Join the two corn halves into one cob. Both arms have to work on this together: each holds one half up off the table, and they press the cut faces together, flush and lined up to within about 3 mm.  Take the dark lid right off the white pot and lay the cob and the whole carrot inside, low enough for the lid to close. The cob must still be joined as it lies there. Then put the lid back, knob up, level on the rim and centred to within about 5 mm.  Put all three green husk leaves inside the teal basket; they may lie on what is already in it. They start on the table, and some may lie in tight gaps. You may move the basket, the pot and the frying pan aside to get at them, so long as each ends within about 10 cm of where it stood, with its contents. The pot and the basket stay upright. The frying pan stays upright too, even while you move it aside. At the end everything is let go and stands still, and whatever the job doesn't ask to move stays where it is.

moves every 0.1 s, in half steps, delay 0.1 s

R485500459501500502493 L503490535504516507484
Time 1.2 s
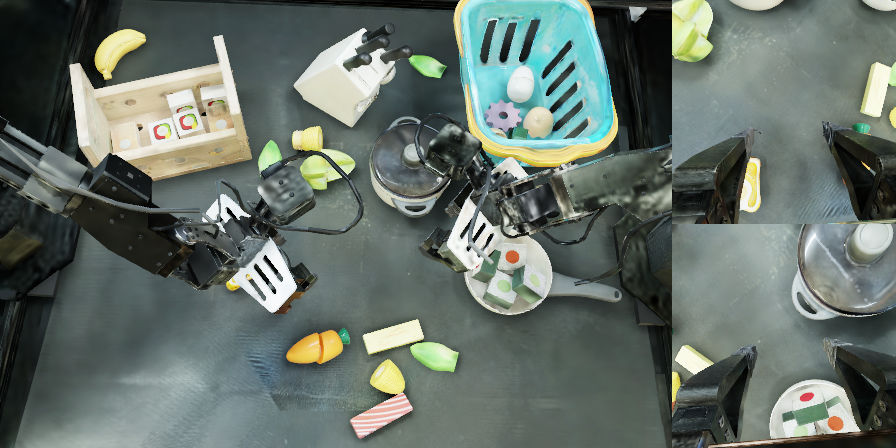C569 R538692322453586519558514580062 L494693313552582524560485421063

R471500417501500502493 L505478570508532512484
R453494366504494505500 L509462608509542516492
R442490344504490507500 L513450626507544517500
R440488337502490508500 L514454630507546517500
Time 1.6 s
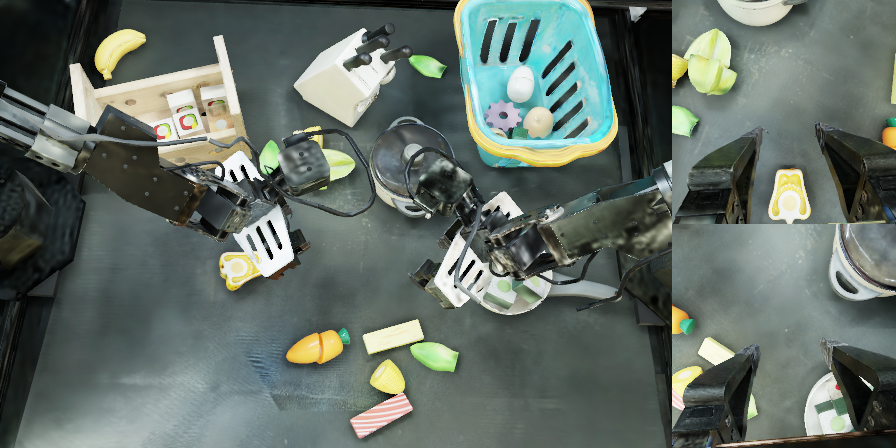C569 R533693309454586520560514578056 L493692326547587518541498409048

R440490337502492508500 L520454630507548515500
R449490359502496508500 L517478627506550513500
R459488383502496506500 L511506627507548515500
R474486431502496506500 L507524603504538513500
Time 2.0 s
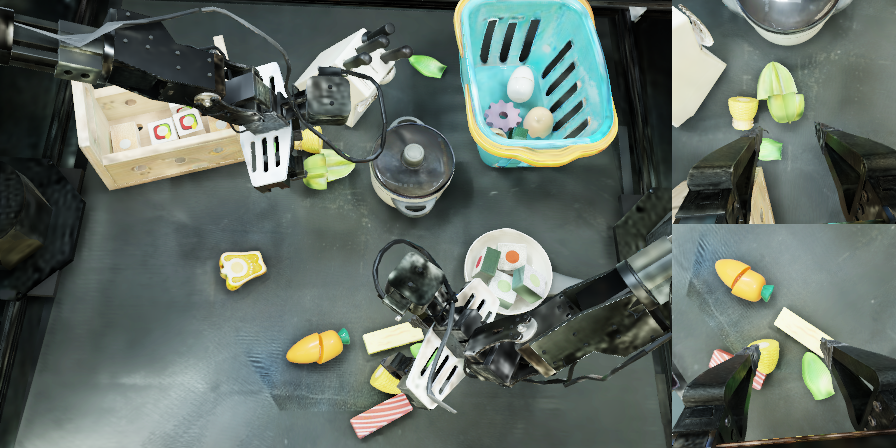C569 R524694284451585521558514580056 L494689349539592509506507400048

R485486465 L508524579503528510500
R491486484 L513510542503516501500
R493486485 L514498517501506497500
R493486485 L516488503
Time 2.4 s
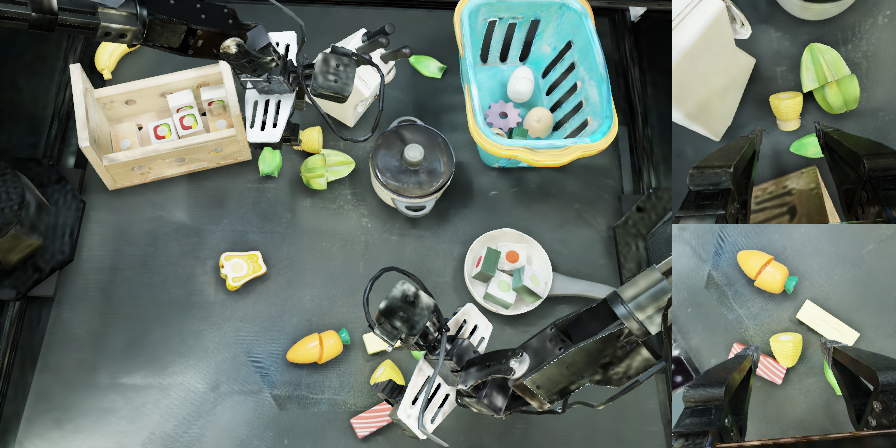C569 R522694279450584521557513581056 L492694362533594505489509401048

R494486487 L518486503
R496488489 L515486501
R497490490 L513488502
R498492494 L511490501
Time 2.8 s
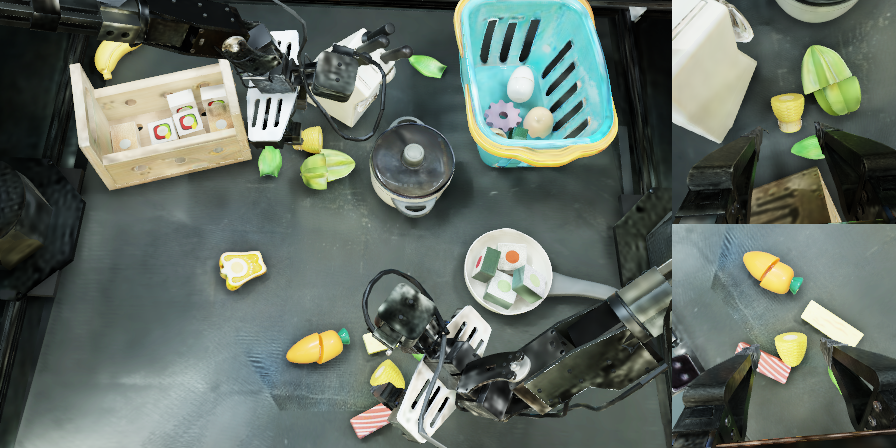C569 R522693278449584521557514581056 L493694362534594505489509401048

R499494498 L509492501
R500496500 L506494500
R500496500 L504496501
R500496500
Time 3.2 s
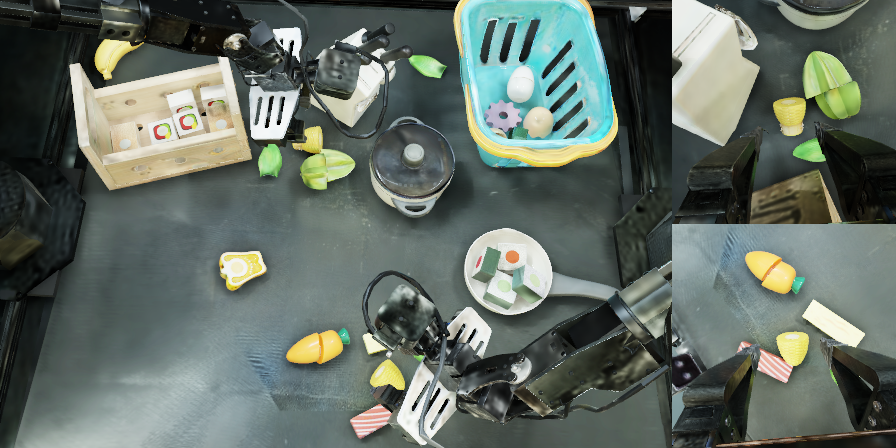C569 R522693277449583521556514581056 L494693362535594505489509401048

hold
hold
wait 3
R499514503500512481500 L499514498
R497528505501524464500 L501530497
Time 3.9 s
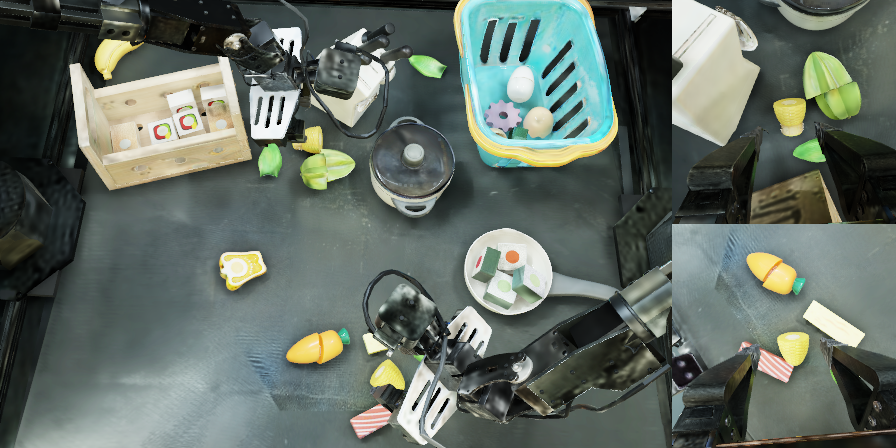C569 R521692277450584521557514581056 L495693362535593505489510401048

R496544508504526459500 L499544498
R497552511503526463500 L494552495
R497554509501516477500 L494554495
R499552509501508489500 L494552495
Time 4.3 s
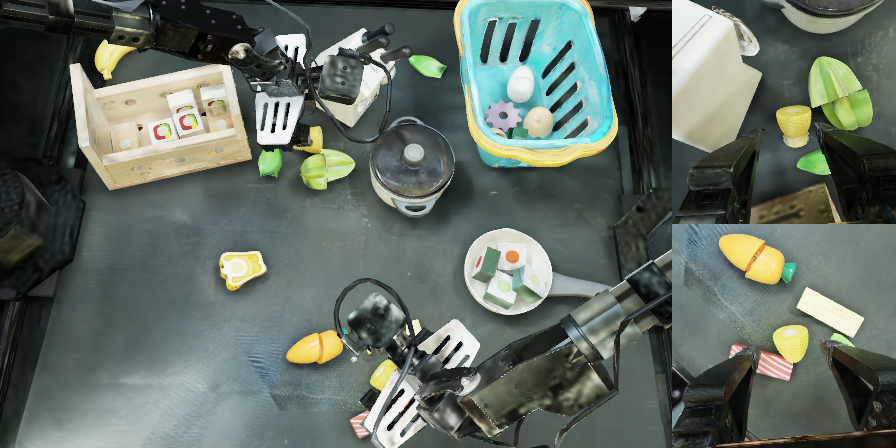C569 R522698277471592527569501573056 L497698363537593506489511401048

R498544507 L495544497
R501538502 L495538497
R504526505 L492528496
R505520509 L492520496
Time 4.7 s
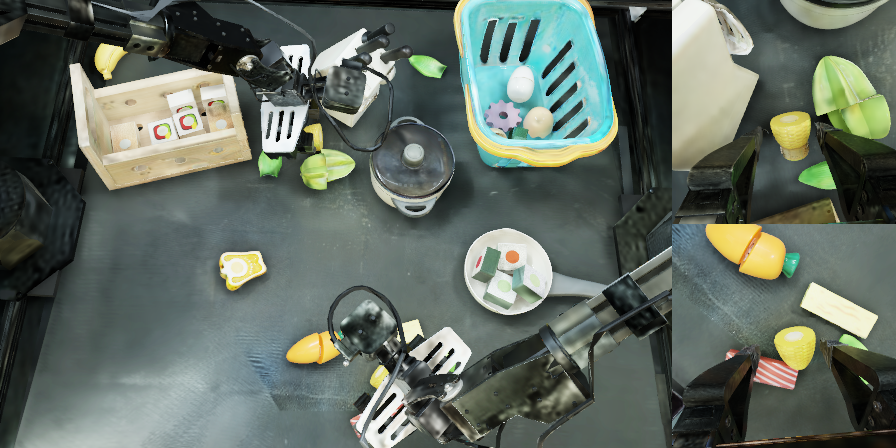C569 R521703276473592527570500572056 L497703364537593506489511401048

R505516509 L492512494
R505514509 L490512495
R505514509 L490510495
R502510508 L490512495
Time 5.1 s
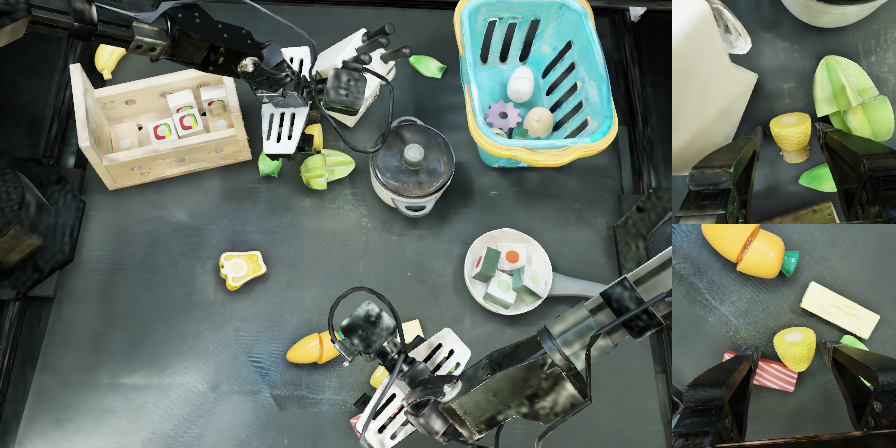C569 R521704276473592527570499571056 L497704364536593506489510401048

R502506506 L492508496
R499504504 L492506496
L495506497
hold
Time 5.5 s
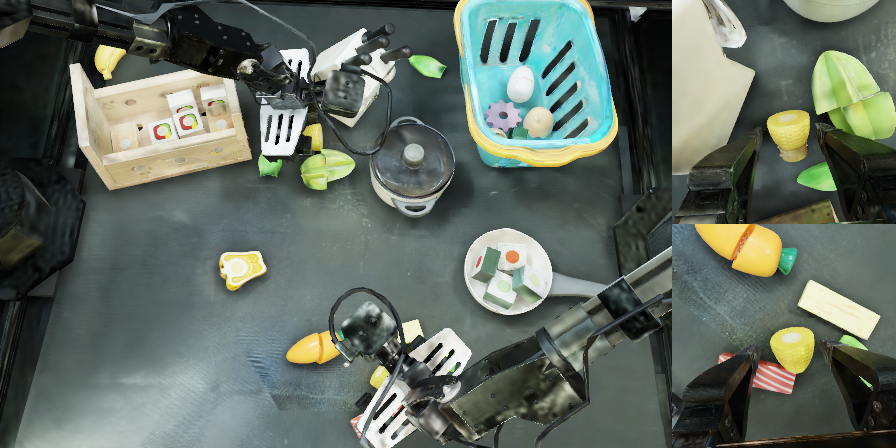C569 R522705276474592528570498572056 L497705363535593505489510401048

hold
hold
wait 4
R500500500500500500460 L500500500500498500460
R500498500500500500460 L498500501500498500460
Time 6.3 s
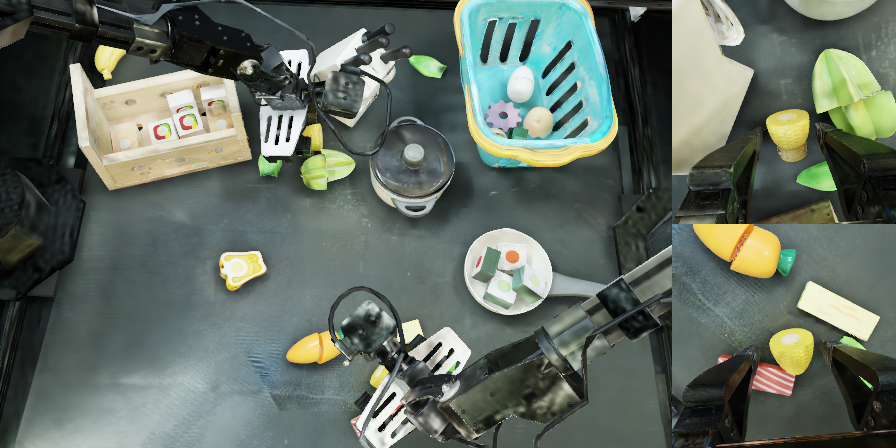C569 R522706277474592528570498571048 L496705363535593505489510401041

R500500500500500500460 L500500500500498500466
R500498500500500500465 L500500500500500500468
R500498500500500500466 L500500500500500500469
R500498500500500500466 L500500500500500500469
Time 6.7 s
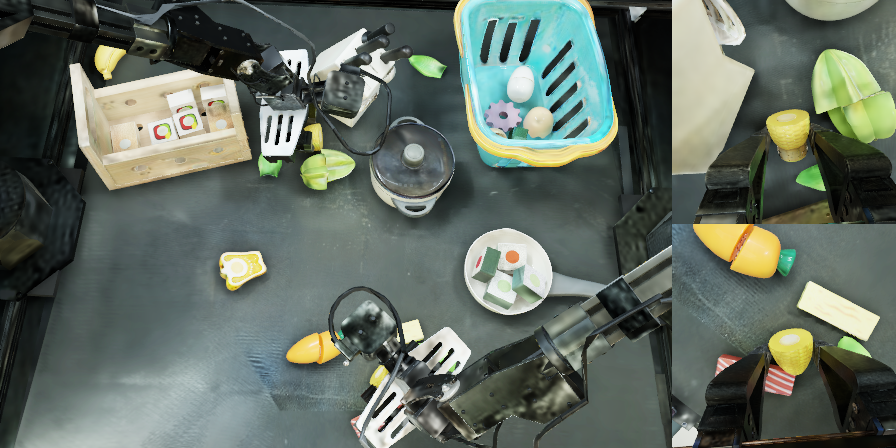C569 R522706277474592528570498571035 L496705363535593505490510401032

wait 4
R500476500 L500478500
R499454498 L500456500
R494424527513494500490 L503414495496498499490
R487404552526490502490 L513374494493496498490
R483410600551482501490 L521384466468490506490
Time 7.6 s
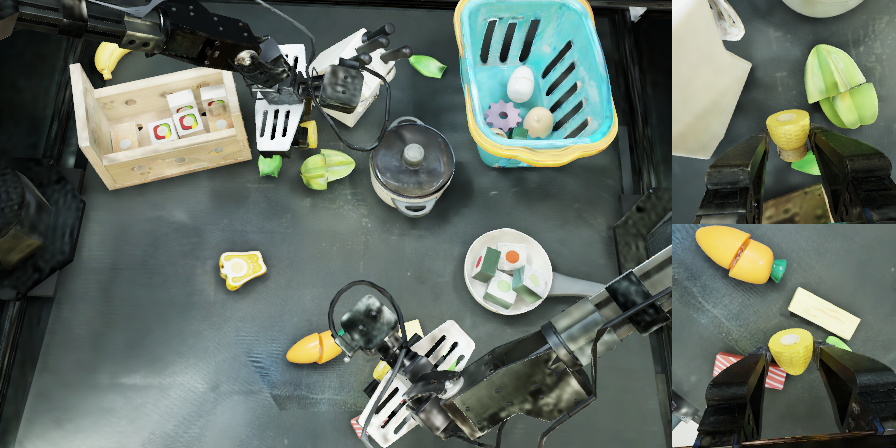C569 R522699280476591533569492572035 L495699362532595503490507401032

R479422633566476498490 L526406437445484513490
R478430650576474495490 L527430420431480520490
R483434659579478492490 L525446419428480523490
R484436660582480489490 L523448421426480525490
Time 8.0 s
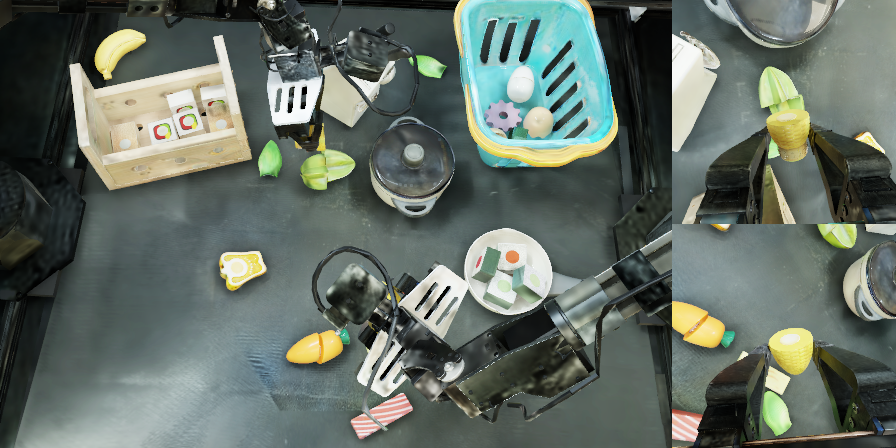C569 R519687302472574561557461573035 L498685350523594475500474403032

R484436656584482486490 L523448421425480528490
R487448632571486486490 L524442425426482532490
R492462606558490486490 L525438427428484531490
R496478560535494491490 L521442441439488526490
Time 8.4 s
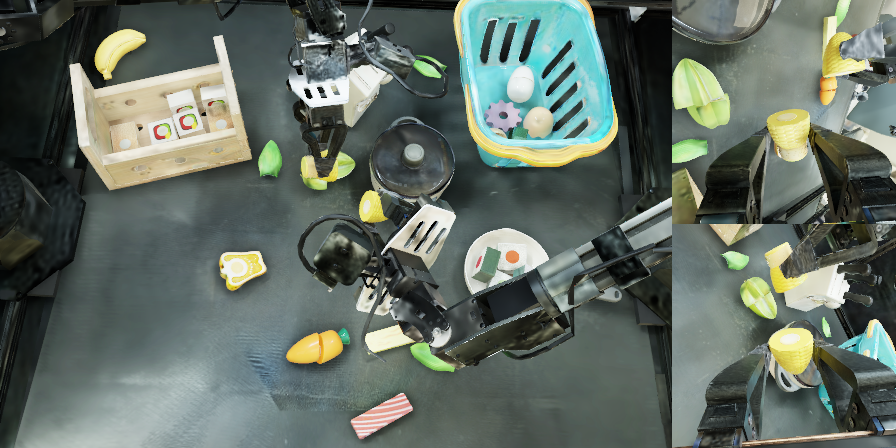C569 R517677327469543585545428553034 L501677335511577438521437425032

R500492525517498495490 L517448455450492520490
R499498504506498498490 L514464479471496509490
R502500499 L509476495488498502490
L508482504
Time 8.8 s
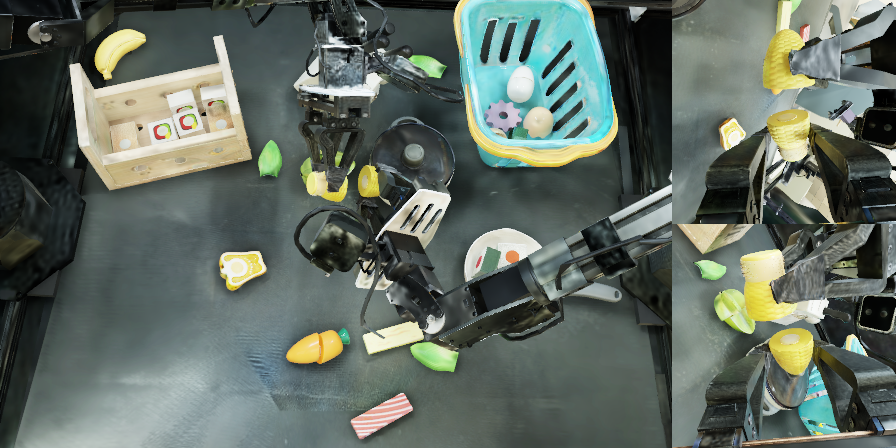C569 R516675333469535588543422546034 L503672327505560420533424444032

L508484504
L508486504498498494490
L508486506498498494490
L504488505
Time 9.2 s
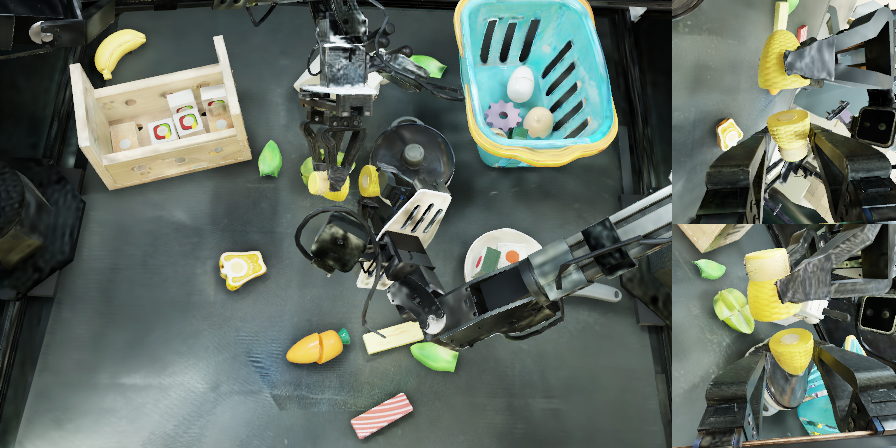C569 R516675333468534588542422546034 L503671327505560420533423445032

L502492506
L501494502
L501496502
hold
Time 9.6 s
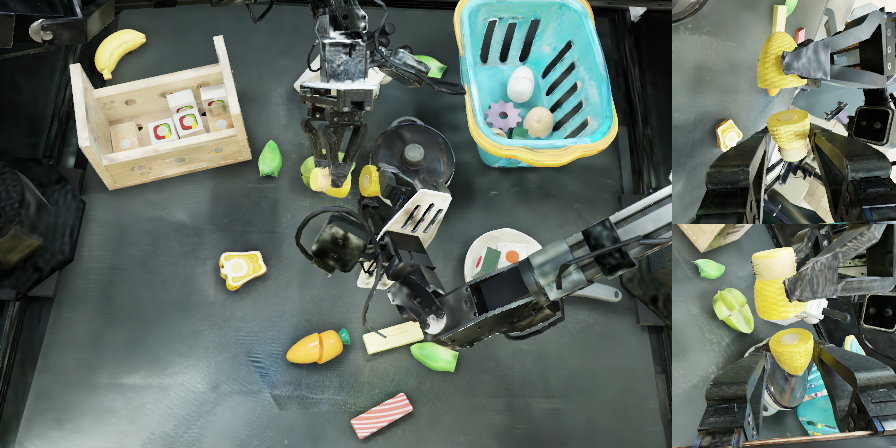C569 R516675333468534588542421545034 L504670328506559420533423446032

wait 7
R496498499501498502490 L504498501499504496490
R491496497501496504490 L509502501499504496490
R489496497502496506490 L511506503499504496490
R489498497501496504490 L511514503
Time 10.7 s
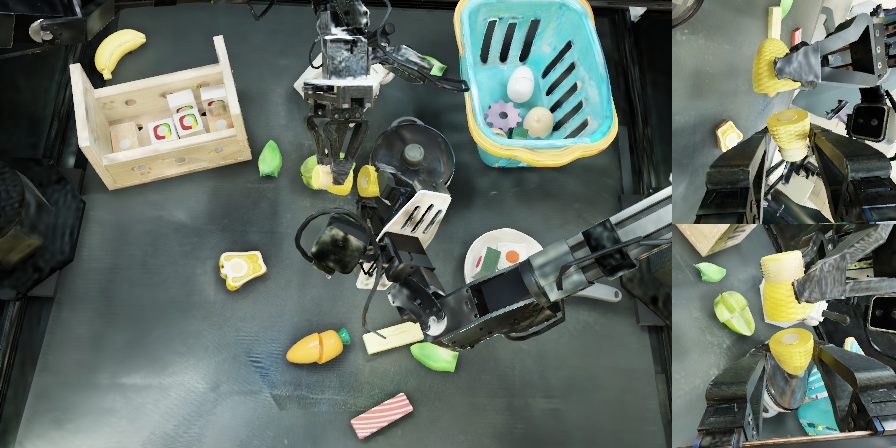C569 R516675333467533588543422545034 L505669328507559420529422445032

R489498497 L509518503
R489498497 L507520502
R491498499 L504518501
R493498498 L503518501
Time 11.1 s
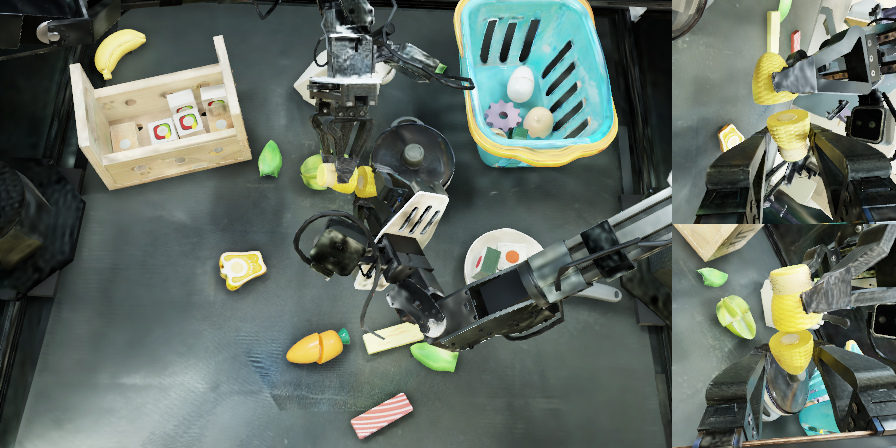C569 R515675333466532588543422545034 L506669328506559420528421445032

R493498498 L504516499
R493498498 L502514499
R493498498 L503514501
R494498500 L504514499
R496498499 L503510497
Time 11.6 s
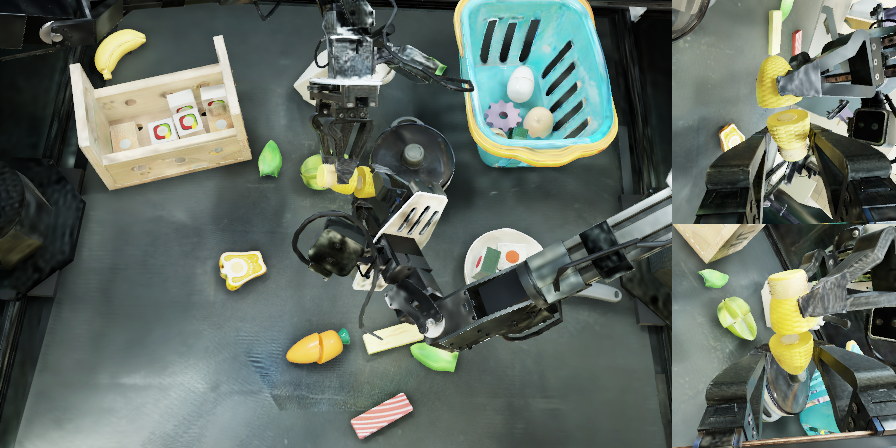C569 R514674332465532588543422545034 L506670328506559419529422445032

L502506499
L502504499
hold
hold
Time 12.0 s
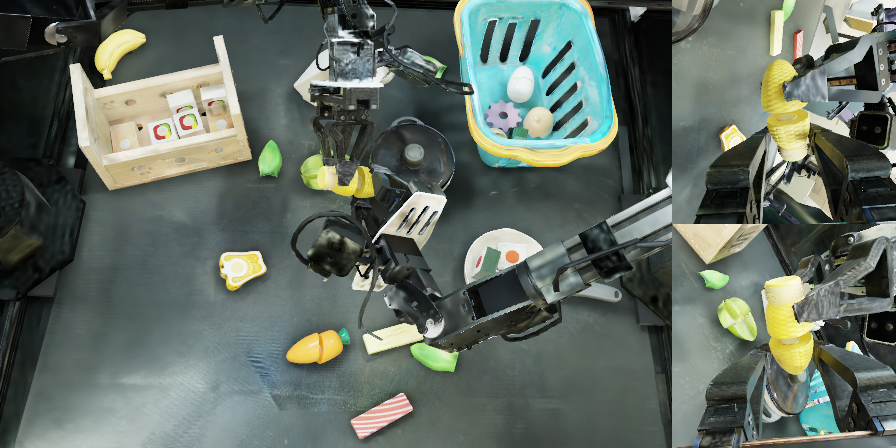C569 R514674332465532588543422545034 L506671328506558419529422445032

hold
hold
hold
R498500501 L503500501499502498490
R496498499 L504502501
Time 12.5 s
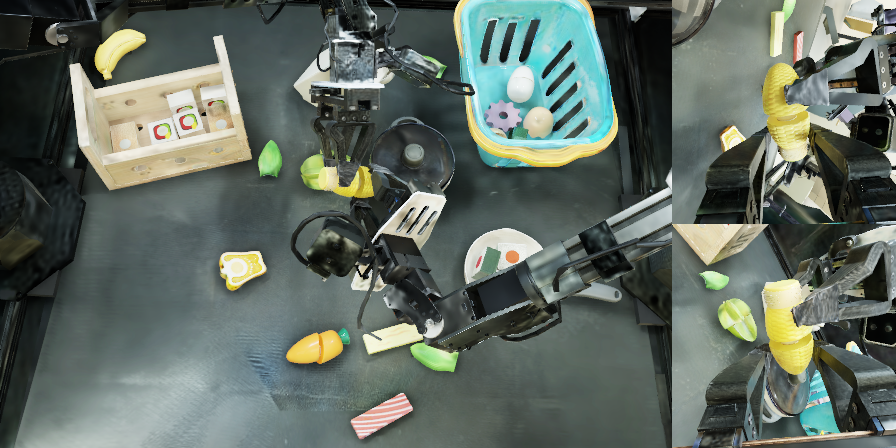C569 R514674332465532588543422545034 L506671328506559419529421445032

R494498500 L504502501
R492496501 L506502500
hold
R496498501
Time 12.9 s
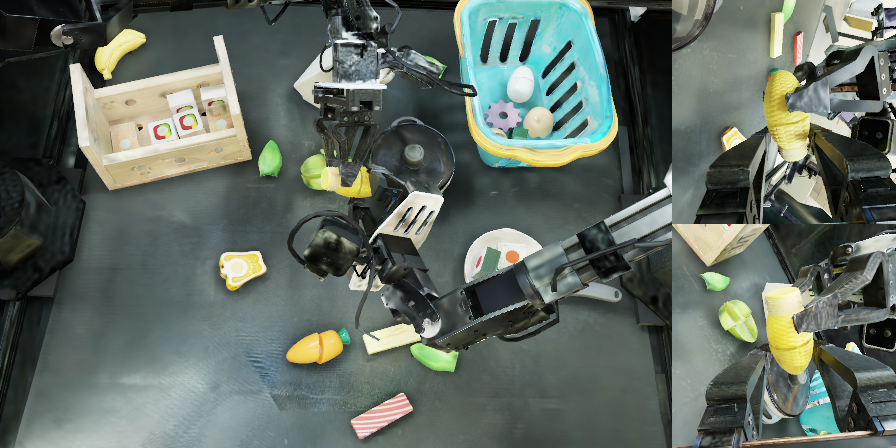C569 R513674332465532588543422545034 L507672328505558419528421445032

R496498501
R496498501
R496498501
R496496499
R497496499
R497496499
R497496499
R496498499
R496498499
R498496501
R498498501
L502498499499498498519
R498496501 L502498499499498498519
R498498501 L502500499500500500516
